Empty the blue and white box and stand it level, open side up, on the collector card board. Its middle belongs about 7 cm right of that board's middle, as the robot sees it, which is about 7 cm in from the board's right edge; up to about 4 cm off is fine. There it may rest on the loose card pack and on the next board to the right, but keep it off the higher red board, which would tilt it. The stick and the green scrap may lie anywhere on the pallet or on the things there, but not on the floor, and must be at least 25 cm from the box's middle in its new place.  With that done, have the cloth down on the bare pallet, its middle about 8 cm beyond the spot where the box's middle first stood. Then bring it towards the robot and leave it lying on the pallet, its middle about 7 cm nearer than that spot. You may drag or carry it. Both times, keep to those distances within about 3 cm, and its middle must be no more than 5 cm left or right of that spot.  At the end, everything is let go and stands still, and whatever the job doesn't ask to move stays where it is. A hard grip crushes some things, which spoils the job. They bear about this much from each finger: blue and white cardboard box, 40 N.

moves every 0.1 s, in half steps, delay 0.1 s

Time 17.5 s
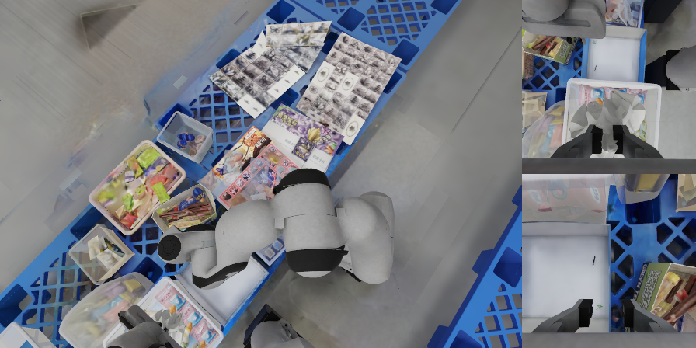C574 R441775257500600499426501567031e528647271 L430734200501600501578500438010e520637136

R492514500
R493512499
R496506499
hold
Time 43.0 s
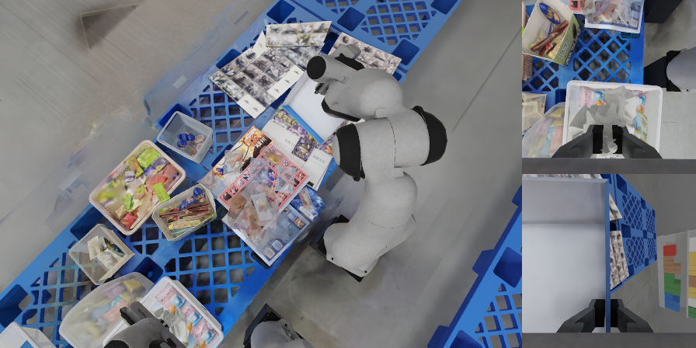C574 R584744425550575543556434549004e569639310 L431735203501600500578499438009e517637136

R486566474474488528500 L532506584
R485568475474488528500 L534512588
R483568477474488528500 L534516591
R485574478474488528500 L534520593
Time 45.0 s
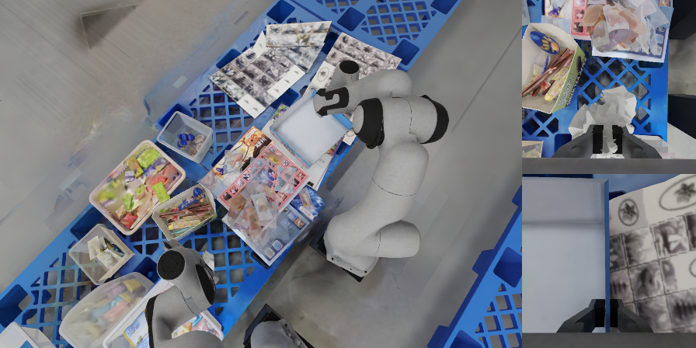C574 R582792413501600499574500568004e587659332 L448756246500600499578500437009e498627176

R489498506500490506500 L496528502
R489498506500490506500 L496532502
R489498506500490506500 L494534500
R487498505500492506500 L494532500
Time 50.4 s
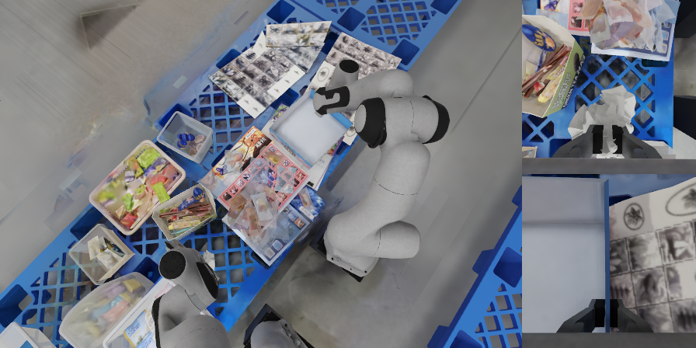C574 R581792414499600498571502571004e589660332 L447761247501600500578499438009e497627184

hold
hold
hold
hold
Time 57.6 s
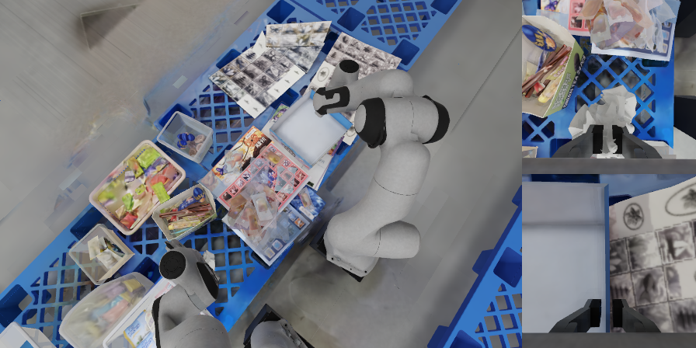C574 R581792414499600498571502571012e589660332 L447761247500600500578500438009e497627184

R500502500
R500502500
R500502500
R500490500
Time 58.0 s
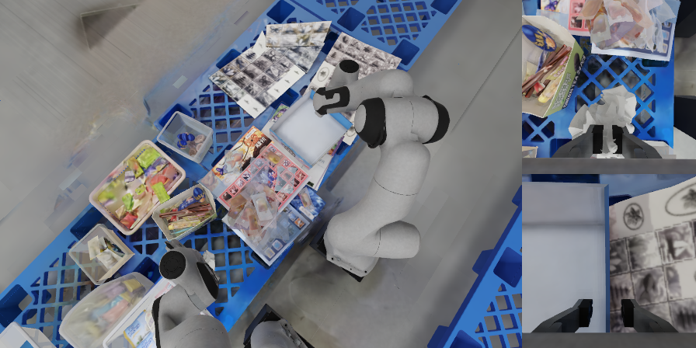C574 R581792414499600498571502571032e589659332 L447761247500600500578500438009e497627185

R500478500
R500448500 L500510500
R500420500 L500518503
R500420497 L501522501
R498406490 L503542503
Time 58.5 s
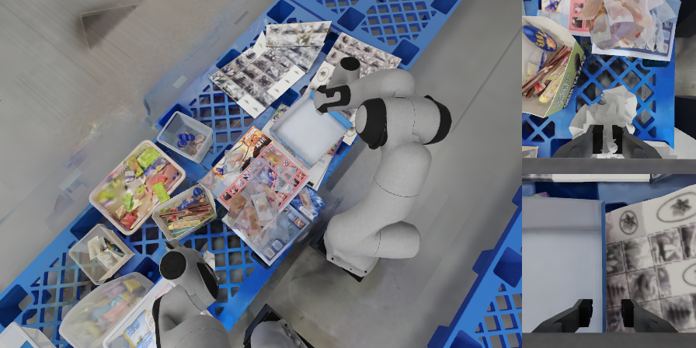C574 R581788415500600500571500571032e588657331 L447762247500600500578500438009e497627185

R495402487 L503558506
R492396485 L505574510
R492420485496500504500 L502564507
R492418485496500504500 L500574508494502503492
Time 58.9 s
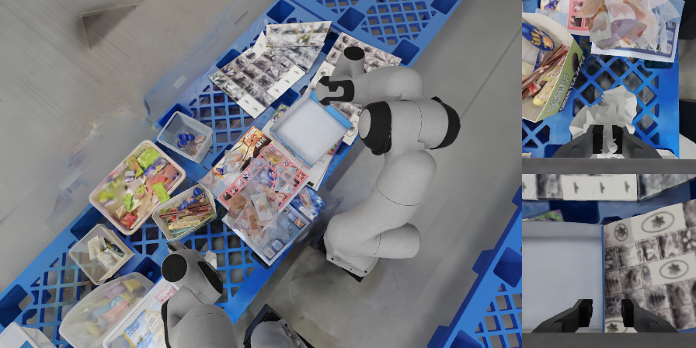C574 R582776416501600500571499570032e588651325 L448766247501600503579501439009e497628191

R494416483496498504500 L498580511494502503492
R495410485495498506500 L498584514
R497418486496498507500 L493596513494502503492
R497430486497496506500 L492598515
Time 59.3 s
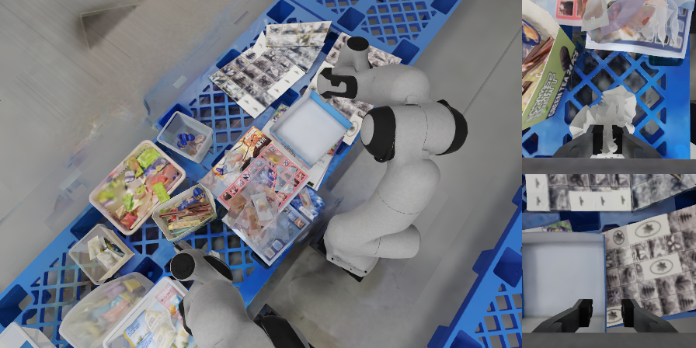C574 R582765416501600500572499569032e587645320 L450775247500600502579501438009e498632205

R497448486497496506500 L489594515
R497470486495494506500 L491584516e435558571
R497484486495494506500 L496576510e433552552
R497492489496494507500 L500574497494500495492
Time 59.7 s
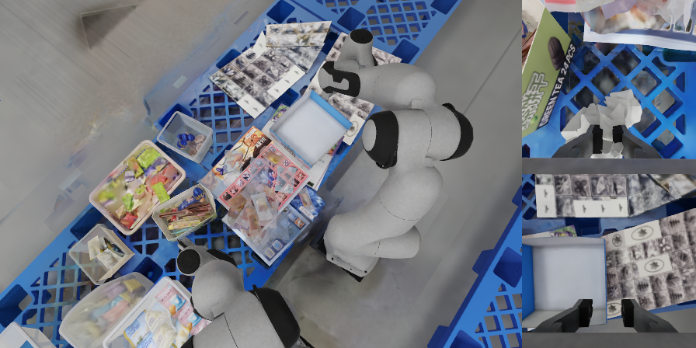C574 R581756415502600500572499569032e586642315 L449786250498600503578503438009e493639217

R497494489496496507500 L501560496494498495492
R498494490496496507500 L499548507
R497494492497496506500 L499536516
R498494493497496506500 L498532517
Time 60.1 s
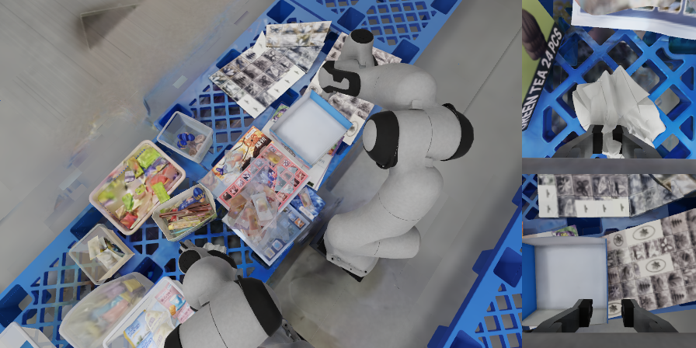C574 R581756415500600499572500569032e586642315 L450793248500600500578500438009e486643220

R498494493 L496532516e465526514
R498494496 L496530513e465524511
R500496497 L496530510
L496530507
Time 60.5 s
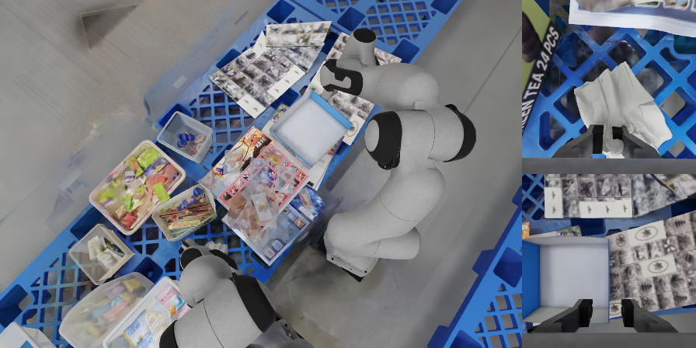C574 R581755414498600498571503570032e587641314 L450796249500600500578500438009e483645221

L496524510
L498522511
L498518511
L496516510
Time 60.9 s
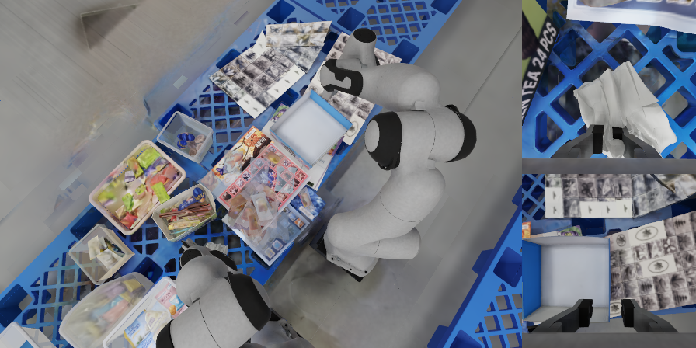C574 R581755414498600498571503570032e587641314 L450797249500600500578500438009e482646222

L496516510
L496516510
L496516507
L497514506
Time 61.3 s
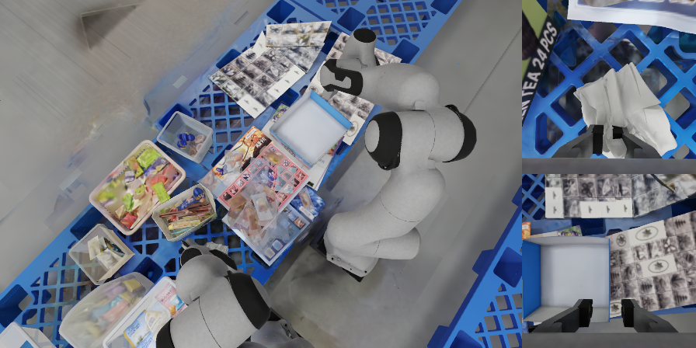C574 R581755414498600498571503570032e587641314 L450798250500600500578500438009e481647222

L499508501
L500504500
hold
hold
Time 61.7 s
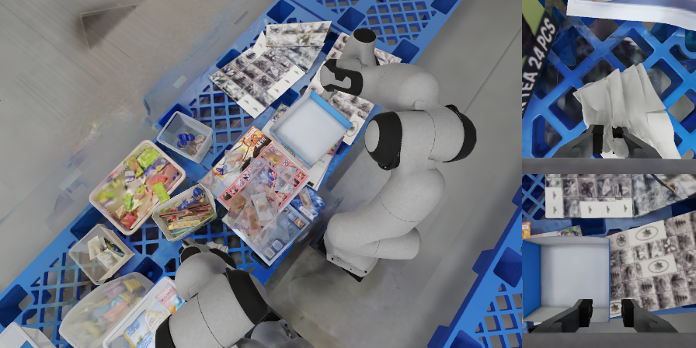C574 R581755414498600498571503570032e587641314 L450799250500600500579500438009e480648223

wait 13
L497496500
L490494502
L485492505
L479490505
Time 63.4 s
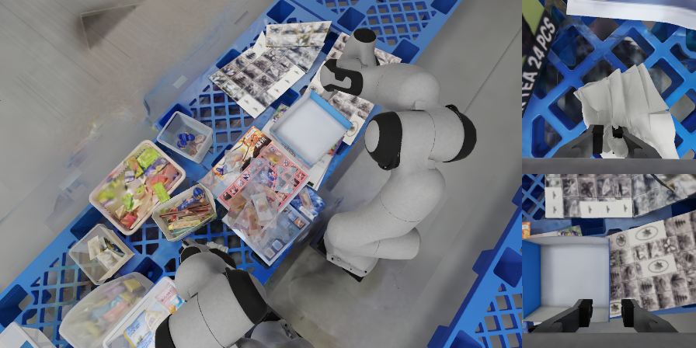C574 R581755414498600498571503570032e587641314 L450799250500600500578500438009e480648223

L476488508
L475488510
L481488509
L482488511
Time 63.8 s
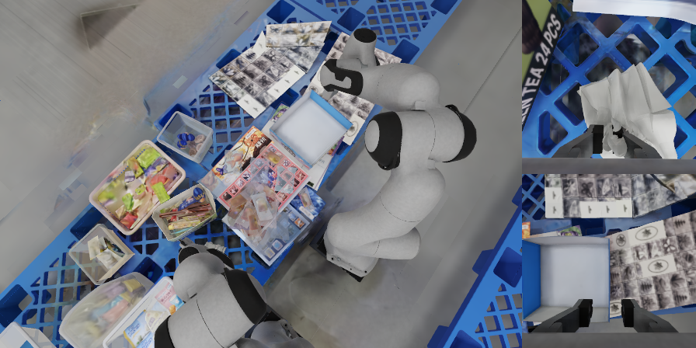C574 R581755414498600498571503570032e587641314 L447799250499600500579501438009e480648223

L484488512
L486488512
L491488510e501492490
L495490509e501492490
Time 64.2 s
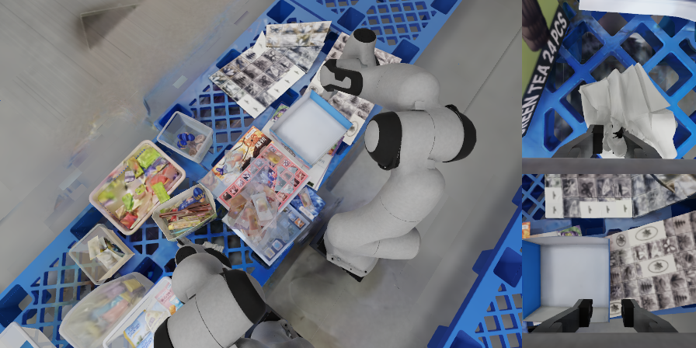C574 R581755414498600498571502570032e587641314 L445798251499600500579501438009e479648223

L496490507
L496490504
L496490504
L497490506
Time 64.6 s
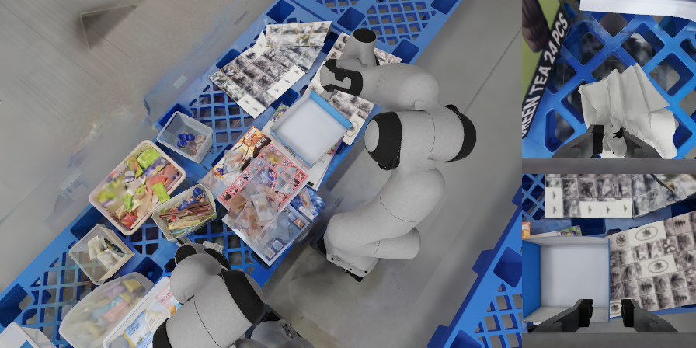C574 R581755414498600498571502570032e587641314 L445798251499600500578500438009e479648223

L496490504
L497492503
L500496500
hold
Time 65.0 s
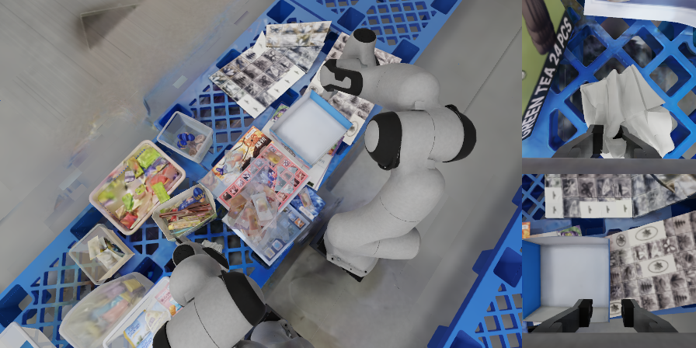C574 R581755414498600498571502570032e587641314 L444797252500600500579500438009e479647222

hold
hold
hold
hold
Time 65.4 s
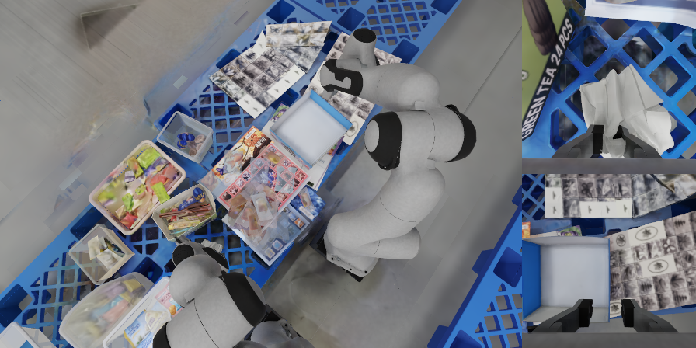C574 R581755414498600498571502570032e587641314 L444797252500600500579500438009e479647222

hold
hold
hold
hold
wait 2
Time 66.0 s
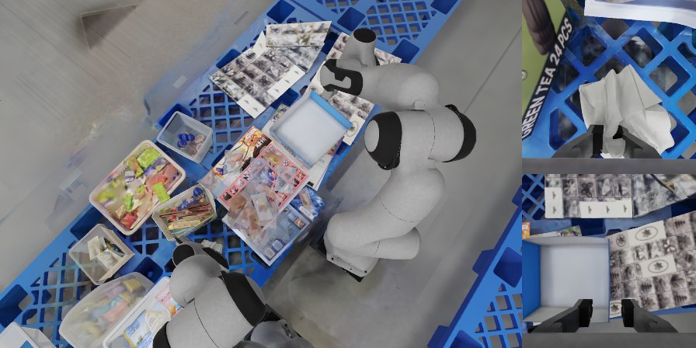C574 R581755414498600498571502570032e587641314 L445797252500600500579500438009e480647222

hold
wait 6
L507500493499500499492
L516500485
L538500467495500493492
